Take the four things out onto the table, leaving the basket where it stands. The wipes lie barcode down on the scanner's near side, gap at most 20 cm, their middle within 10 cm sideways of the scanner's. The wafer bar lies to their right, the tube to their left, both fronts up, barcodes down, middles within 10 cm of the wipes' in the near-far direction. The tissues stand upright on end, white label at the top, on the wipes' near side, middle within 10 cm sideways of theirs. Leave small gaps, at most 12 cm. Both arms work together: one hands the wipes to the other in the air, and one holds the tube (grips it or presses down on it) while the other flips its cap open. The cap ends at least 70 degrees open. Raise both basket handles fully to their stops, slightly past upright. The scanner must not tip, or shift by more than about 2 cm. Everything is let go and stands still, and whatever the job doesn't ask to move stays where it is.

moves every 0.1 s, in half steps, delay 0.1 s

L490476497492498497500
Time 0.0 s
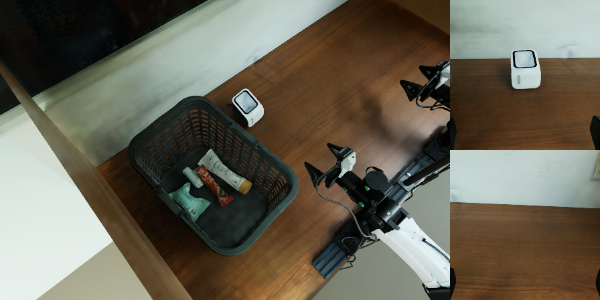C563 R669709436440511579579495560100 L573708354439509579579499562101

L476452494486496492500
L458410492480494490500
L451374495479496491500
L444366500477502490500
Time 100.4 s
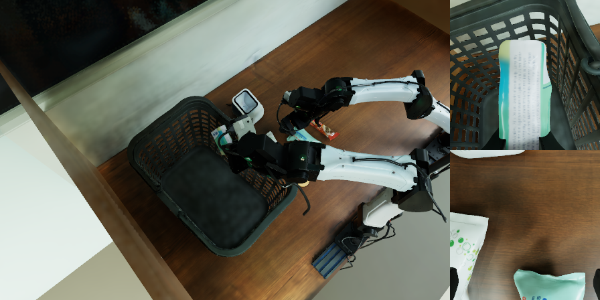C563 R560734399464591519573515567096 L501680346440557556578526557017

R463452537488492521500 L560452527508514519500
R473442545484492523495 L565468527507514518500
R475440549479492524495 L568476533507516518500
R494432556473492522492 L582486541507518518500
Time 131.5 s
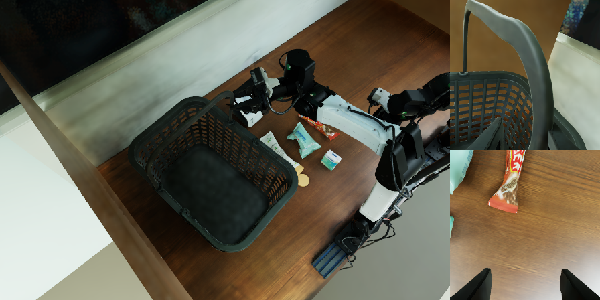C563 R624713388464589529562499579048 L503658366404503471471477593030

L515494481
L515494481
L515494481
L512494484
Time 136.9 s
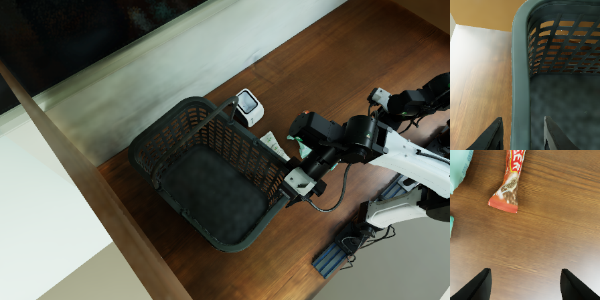C563 R624713388464589529562499579048 L535674305445570454428489569030

hold
hold
hold
hold
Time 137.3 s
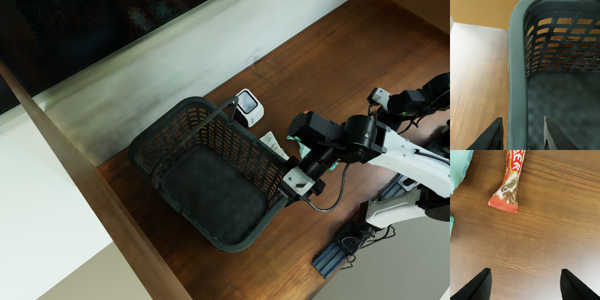C563 R624713388464589529562499579048 L535674305445571455429489569030

L500514497
L501524496
L501528496
L506532495498498496500
L509526495
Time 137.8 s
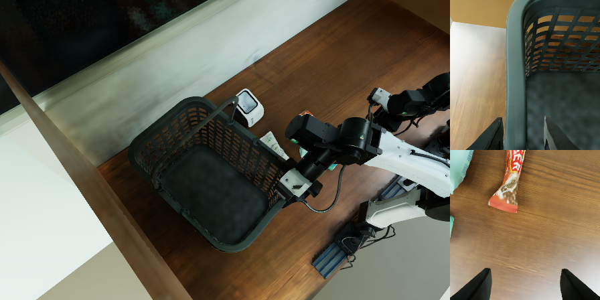C563 R624713388464589529562499579048 L534676305446571455429490569030

L509522495
L509522495
L509520495
L509518495
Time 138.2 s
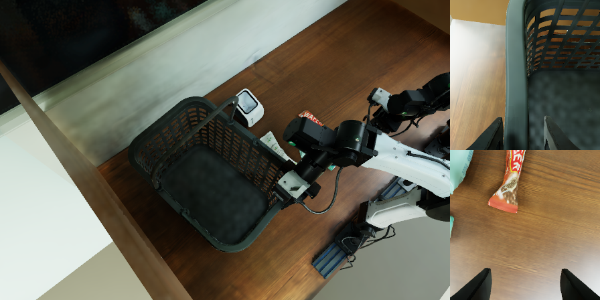C563 R624713388464589529562499579048 L534679305447571454428491569030

L509518495
L508520496
L509516495
L509512495
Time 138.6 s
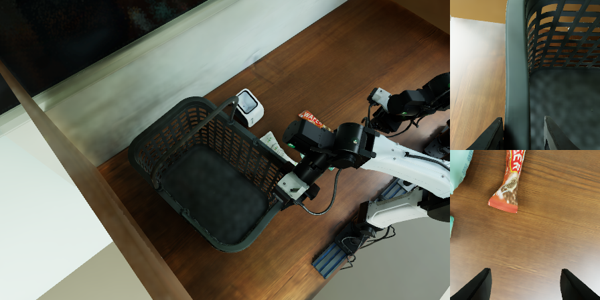C563 R624713388464589529562499579048 L534682305447571454428491569030

L509508495
L508506496
L508506496
L508506496
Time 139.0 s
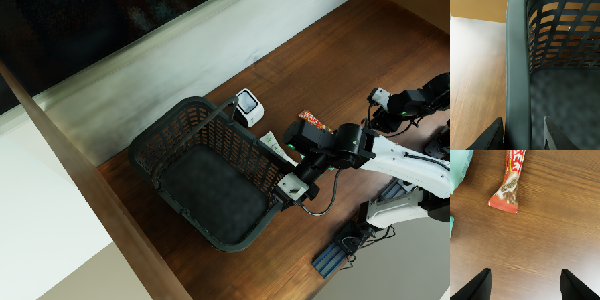C563 R624713388464589529562499579048 L534682305447571454428491569030

L506504495
L504502498
hold
hold
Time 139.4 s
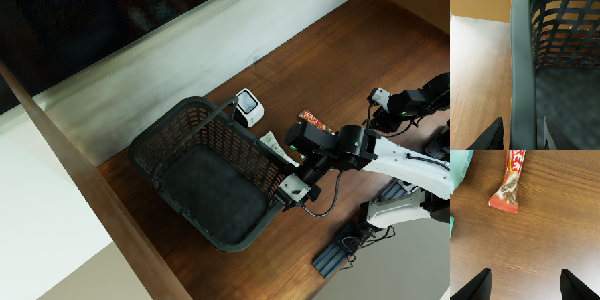C563 R624713388464589529562499579048 L535683305447571454428490569030

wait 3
L500500500499500502495
L500500500500500500495
L500498500500500500494
L500498500500500500494
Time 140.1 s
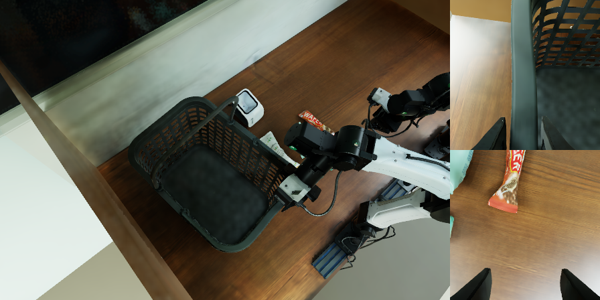C563 R624713388464589529562499579048 L535683305447571454428490569026

L500498500500500500494
L500498500500500500494
L500498500500500500494
L500498500500500500495
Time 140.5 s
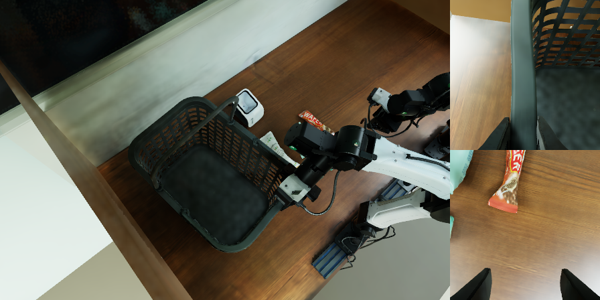C563 R624713388464589529562499579048 L535683305446571454428490569020

L500498500500500500495
L500498500500500500507
hold
hold
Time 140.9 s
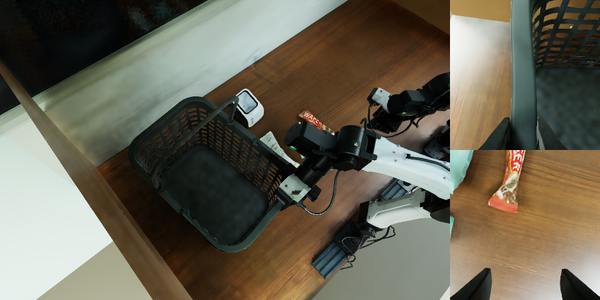C563 R624713388464589529562499579048 L535683305447571454428490569020

hold
L498492499497500498500
L498484499494500495500
L496474502492500494500
L492468501491500493500
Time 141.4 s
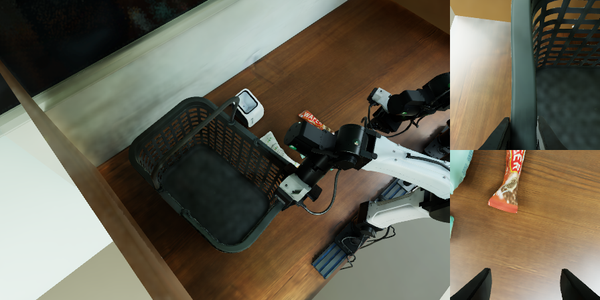C563 R624713388464589529562499579048 L535682304448572453428493569020

L489460504488500493500
L488456506486500492500
L484452508486500492500
L483450509486500495500
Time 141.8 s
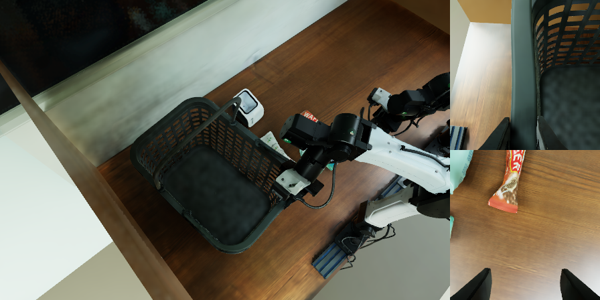C563 R624713388464589529562499579048 L536677304456573448428506569020

L483462509492500501500
L484474508498500506500
L487484507499500507500
L488488506499500507500
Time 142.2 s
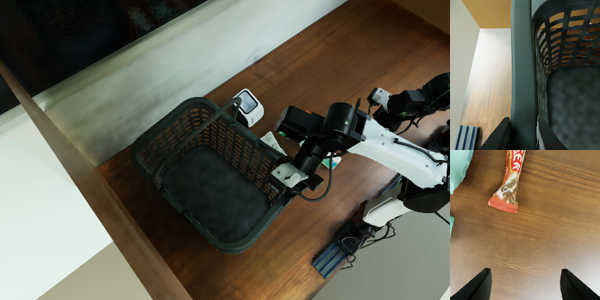C563 R624713388464589529562499579048 L535673304459572445429512569020

L488490506499500507500
L488490506499500507500
L489492504499500507500
L492494504
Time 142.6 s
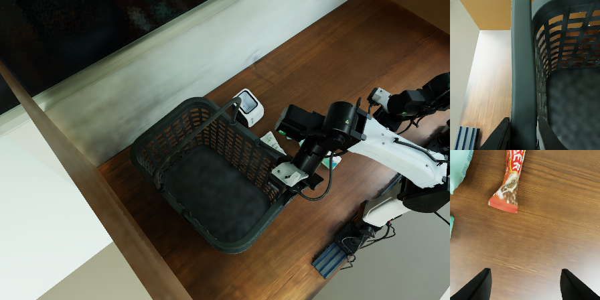C563 R624713388464589529562499579048 L535672305458572444429512569020

L493496502
L495498504
hold
hold
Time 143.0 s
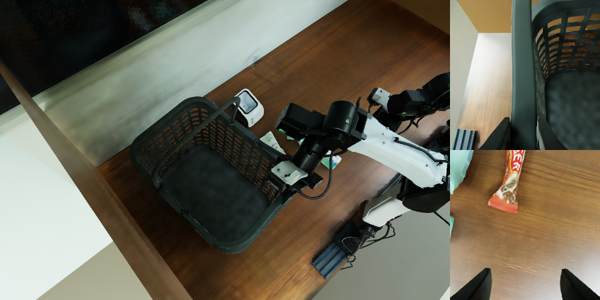C563 R624713388464589529562499579048 L534671305457571444429511569020

hold
hold
hold
L500502500501500498523
L500502500501500498523
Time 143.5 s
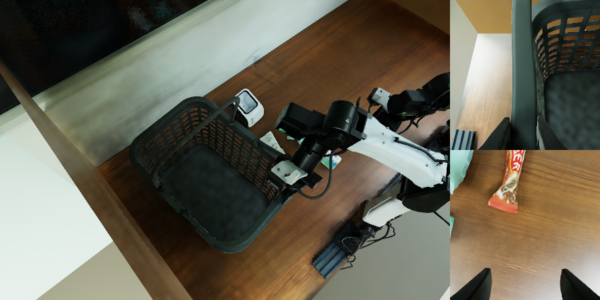C563 R624713388464589529562499579048 L534671305456570444428509569025

L504506498499500494512
L505508496498500493500
L505508496498502493500
L505506496
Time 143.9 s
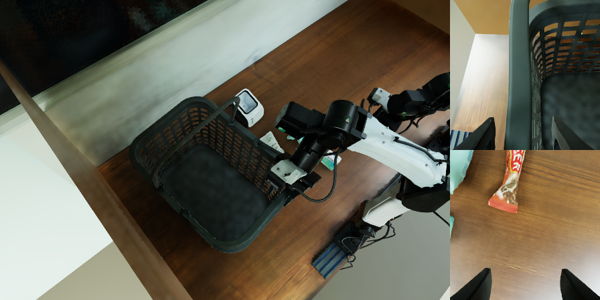C563 R624713388464589529562499579048 L533671305455570445428508568042

L504508501507502501500
L505510504515502507500
L504512508526502515500
L508512506534502519500
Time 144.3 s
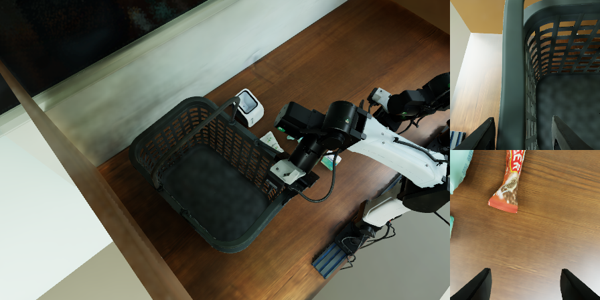C563 R624713388464589529562499579048 L532671306453570447428503569042

L511510506538504522500
L508514509541506519500
L509518512541508516500
L506520512542512515500
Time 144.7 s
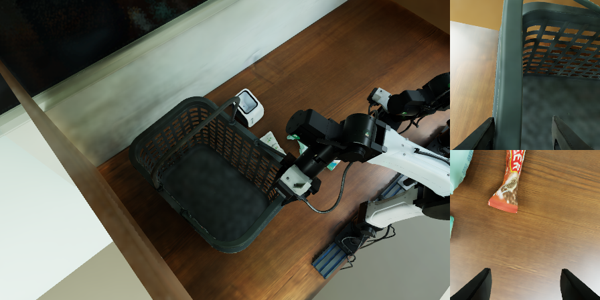C563 R624713388464589529562499579048 L531671306441570460428478566042

L506518515542514515500
L505516516543516513500
L507516518537516511500
L505516519531514509500
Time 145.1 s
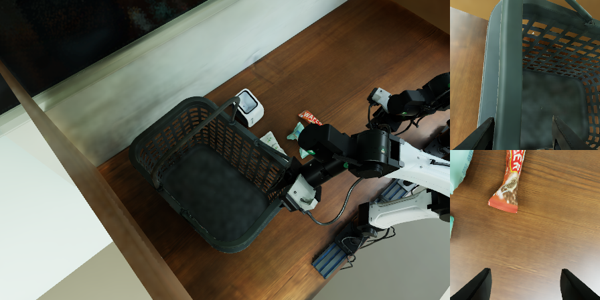C563 R624713388464589529562499579048 L531672306432569475433456561042

L507516518522514504500
L506512515513510500500
L506510512508508499500
L505508509506506499500
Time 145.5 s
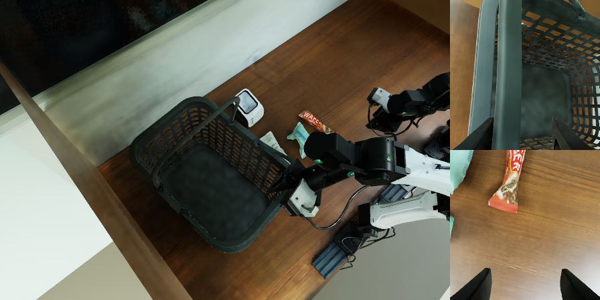C563 R624713388464589529562499579048 L531673307429569484437449558042

L507508508506506499500
L505508506506506499500
L504504505
hold
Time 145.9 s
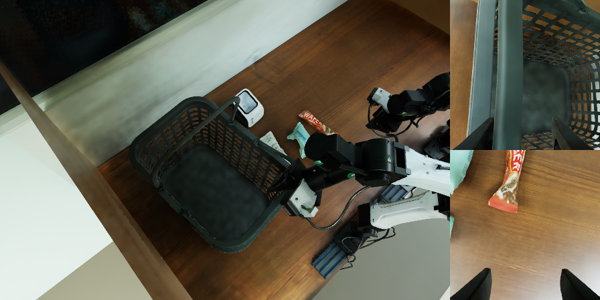C563 R624713388464589529562499579048 L531673308430570487437448558042

hold
hold
hold
hold
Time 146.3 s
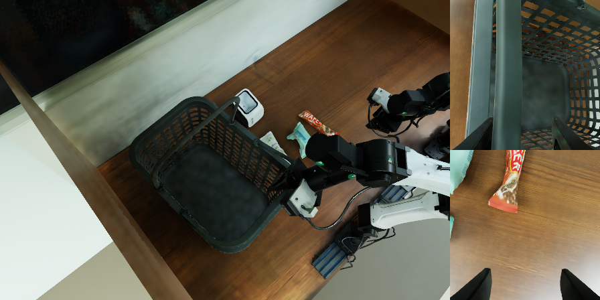C563 R624713388464589529562499579048 L532674309429570488438447558042

L489470507503500502500
L479442517506500505500
L465410529511502511500
L456394537518502516500
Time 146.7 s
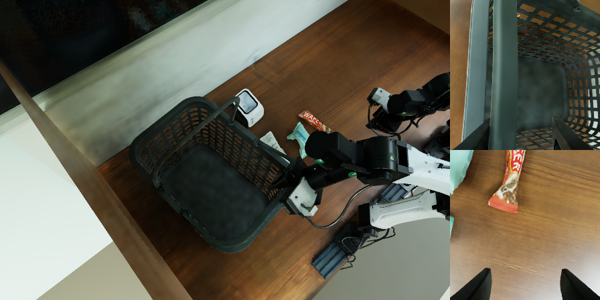C563 R624713388464589529562499579048 L530669309429570489438447558042

L453394547522502520500
L450400555524502518500
L450416558522500517500
L447428558521498516500
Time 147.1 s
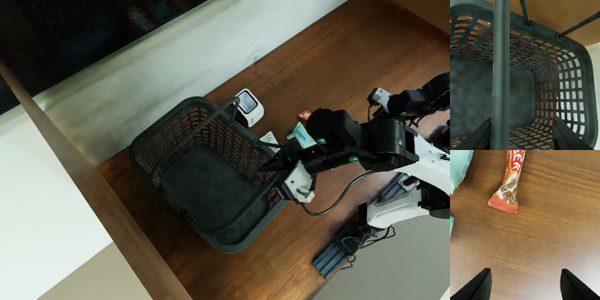C563 R624713388464589529562499579048 L523653315423563495445437554042

L449442556517498513500
L449450556516496512500
L450460555514494511500
L451464550511492511500
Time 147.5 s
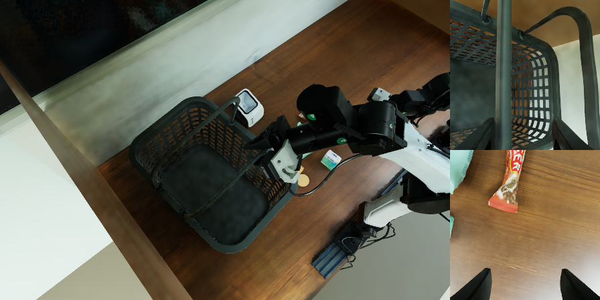C563 R624713388464589529562499579048 L514644324418557501451428550042

L467476533508492509500
L471480528507492508500
L472478526505492509500
L472476526505492509500
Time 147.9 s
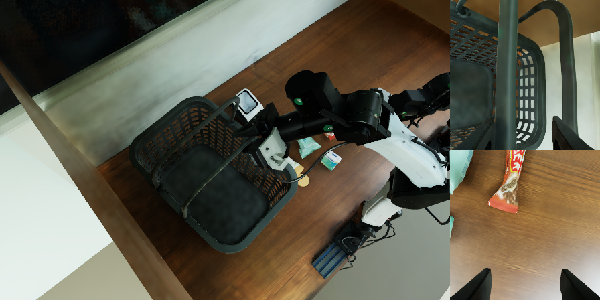C563 R624713388464589529562499579048 L508642330417555502452426546042

L474478523504492508500
L477480520504494508500
L481480518504494508500
L483480515504494508500
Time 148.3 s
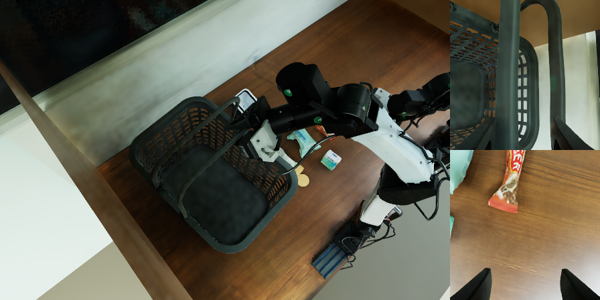C563 R624713388464589529562499579048 L504642334416554502453425545042

L483480515502494507500
L489480511502494507500
L487480513502494507500
L487478513502494507500
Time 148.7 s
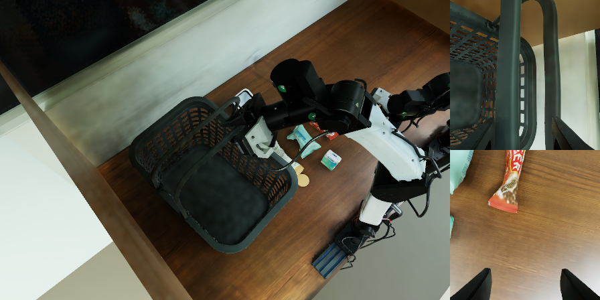C563 R624713388464589529562499579048 L502642335416554502452425545042

L489480511504494508500
L492478507504494508500
L496478505504494508500
L496478505504496508500
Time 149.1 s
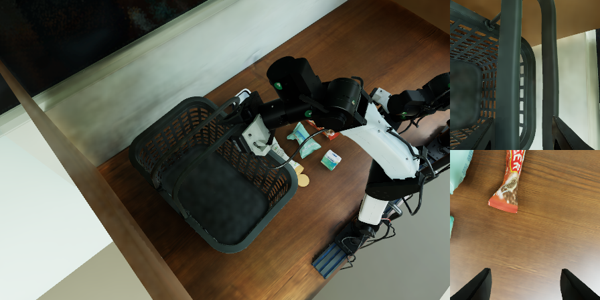C563 R624713388464589529562499579048 L501642337416555501452425545042

L498478503504496508500
L498478503504496508500
L498478503502496507500
L500480500502496507500
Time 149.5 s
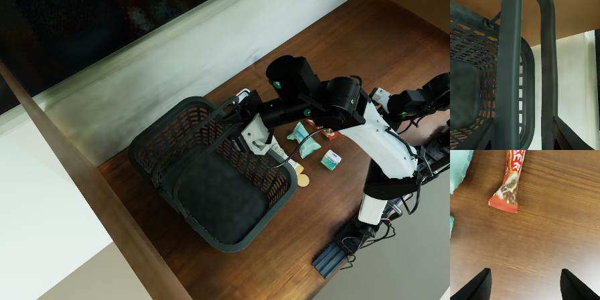C563 R624713388464589529562499579048 L500642337416554501452425544043

L502482497502496507500
L505484494501498506500
L505488494
L506490495
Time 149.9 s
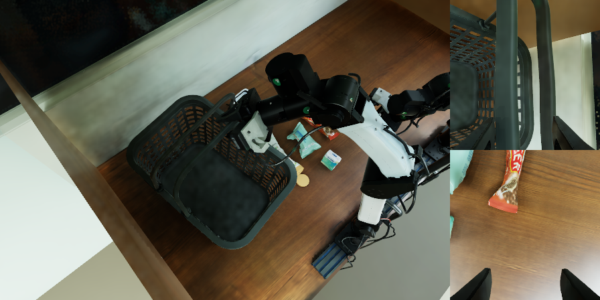C563 R624713388464589529562499579048 L500640338415552501453423543043

L510502497
L504514501496502495500
L500520503498502493500
L500520503498502493500
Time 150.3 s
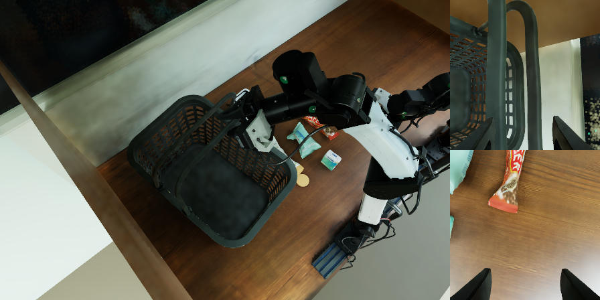C563 R624713388464589529562499579048 L500637337413549500456421542043

L500520503498502493500
L499516504498502496500
L499510504
L499502504
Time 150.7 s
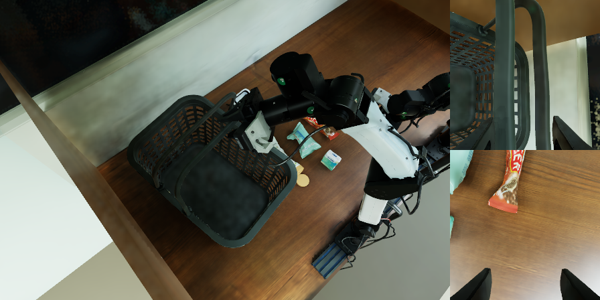C563 R624713388464589529562499579048 L501639337414551500454422543043

L499496504
L499494504
L500496503
hold
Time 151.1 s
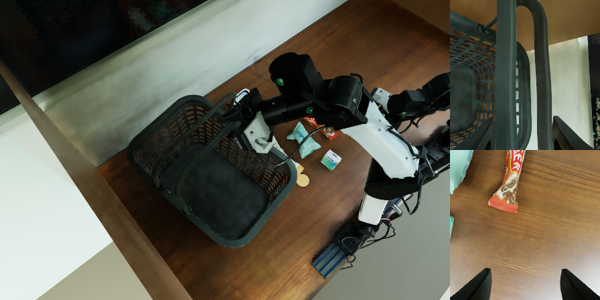C563 R624713388464589529562499579048 L500640337414551500453423543043

hold
hold
L499504502
L498504503
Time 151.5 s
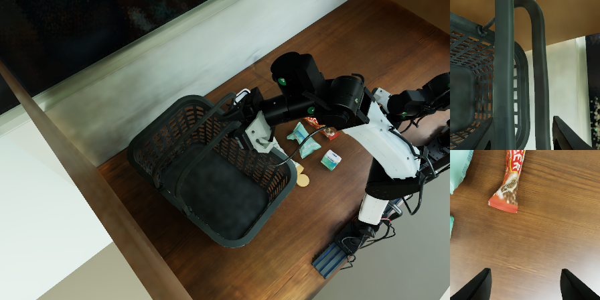C563 R624713388464589529562499579048 L501639337414551500454422543043

hold
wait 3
L515490494
L533480487
L549476480497500498500
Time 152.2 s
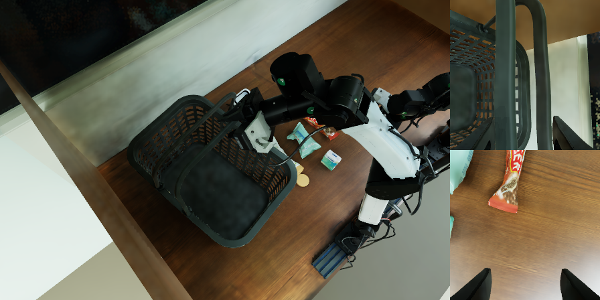C563 R624713388464589529562499579048 L501640337415552500453423544043

L558466474494498501500
L560476465488496499500
L559496460481494495500
L551524451473492489500
